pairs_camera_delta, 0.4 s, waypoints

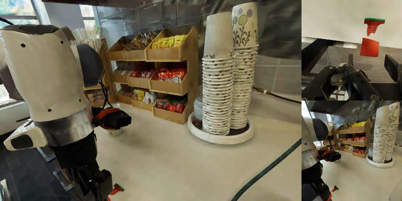R -127 214 334, 11 92 37, 83 12 -55, 54. Camera 338, -12 -92 -38

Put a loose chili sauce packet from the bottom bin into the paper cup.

position x=+3 y=+9 z=+1 rotation rx=+1.5 ry=+6.0 rz=+1.9 grip=+1
